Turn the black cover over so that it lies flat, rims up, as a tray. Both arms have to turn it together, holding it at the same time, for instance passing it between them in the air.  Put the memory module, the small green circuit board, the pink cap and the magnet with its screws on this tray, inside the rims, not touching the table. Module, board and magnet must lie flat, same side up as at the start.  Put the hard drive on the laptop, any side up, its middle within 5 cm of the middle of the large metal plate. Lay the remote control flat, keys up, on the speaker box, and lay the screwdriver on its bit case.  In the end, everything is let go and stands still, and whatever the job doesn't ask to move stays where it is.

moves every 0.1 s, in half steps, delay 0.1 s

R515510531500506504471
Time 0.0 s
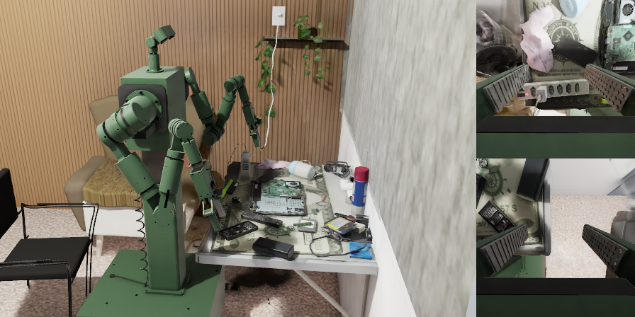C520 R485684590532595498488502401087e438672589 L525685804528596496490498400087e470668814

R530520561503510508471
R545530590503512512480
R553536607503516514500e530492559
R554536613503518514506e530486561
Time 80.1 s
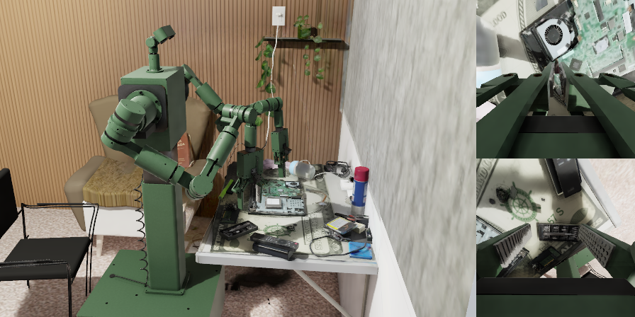C520 R510688633500600500423500437079e468650597 L552705752508599494445500417009e494646804

L423500395498544500500
L423500395498544500500
L421500395500542500500
L423500397500542500500e476504424
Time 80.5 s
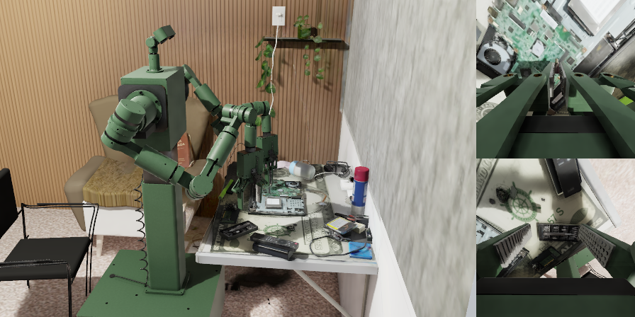C520 R510688633500600500423500437079e468650597 L533705726505599491417499444009e492648792

L423500395500544500500e470504417
L421500391500544502500
L423498395500544500500
L423498397500542500500e464486419
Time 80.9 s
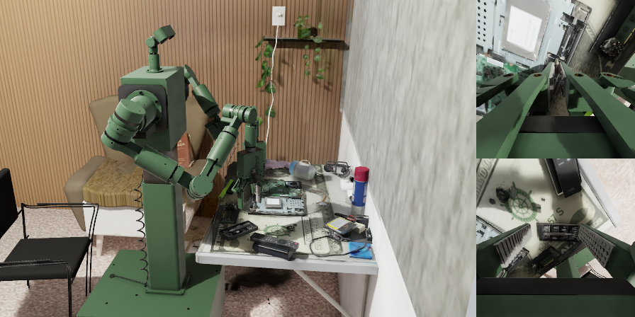C520 R510688633500600500423500437079e468650597 L516705703502600490403499474009e486646775

L423498397500542500500e457482414
L426508401498540500500
L433516410500538500500
L458530446500522500500
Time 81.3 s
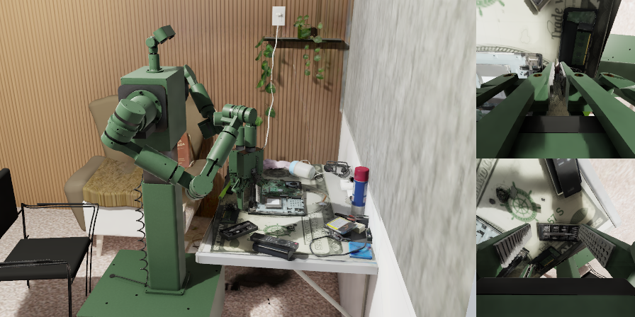C520 R510688633500600500423500437079e468650597 L501706684499599490400500502009e480642761

Re500500498 L488520485e487504489
L493526495500504500500e483510492
L493520493
L496506498
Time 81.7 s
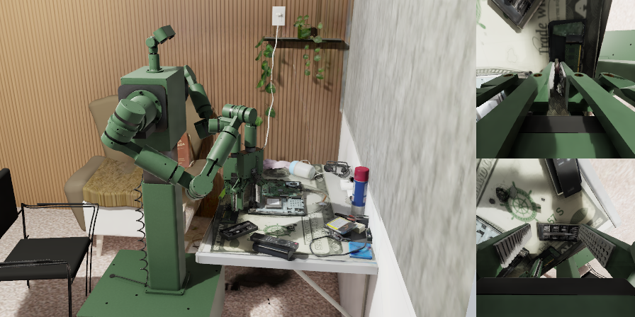C520 R510688633500600500423500437079e468650597 L496712676498599490401500513009e476642755

hold
hold
L500510500
L500520500
L500512502502500502514
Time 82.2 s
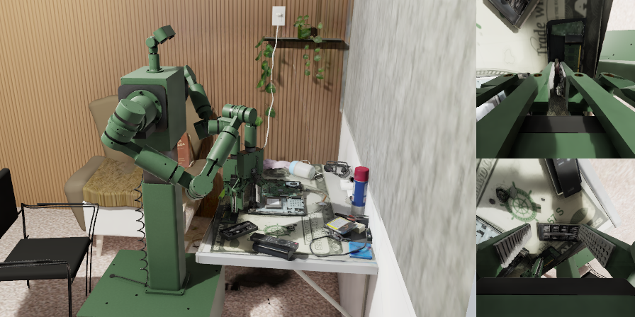C520 R510688633500600500423500437079e468650597 L495714676498599490401500514009e475642755

L500502502500500502514
L500500500500500500511
hold
hold
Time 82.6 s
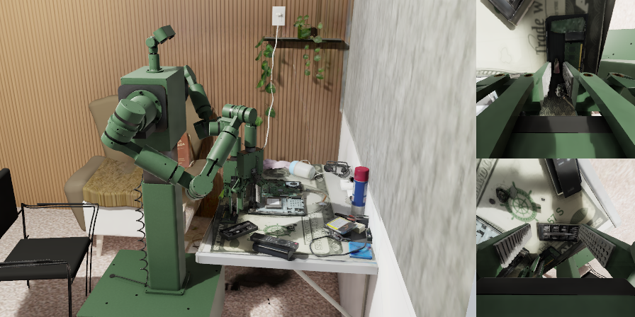C520 R510688633500600500423500437079e468650597 L495715676497600490401499514021e475642755

hold
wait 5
L505474512500494500500
L508448523500488500500
L522444556500474500500
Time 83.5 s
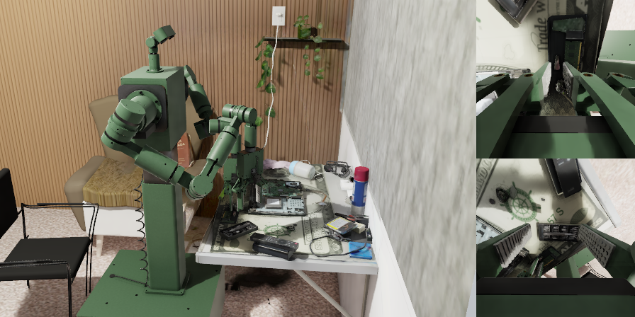C520 R510688633500600500423500437079e468650597 L496711678498600491401499510021e476643757

L535444587502460500500e504536538
L538458597502454500500e498540538
L536468597500452502500
L538468603502452502500
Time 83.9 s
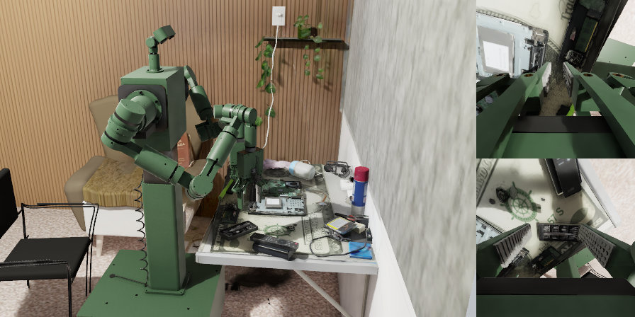C520 R510688633500600500423500437079e468650597 L503700697501600492402499479021e477649764

L541468604502450500500
L541468604502450500500
L538468603502452502500
L538468599502454502500
